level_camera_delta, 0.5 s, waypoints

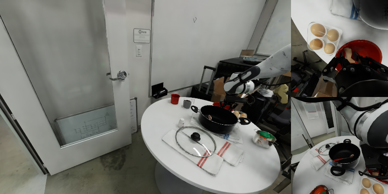R 722 572 854, 5 100 -2, -93 5 36, 40. Camera 605, 1 47 88, 100 -3 0

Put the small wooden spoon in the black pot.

R499510509503501500460
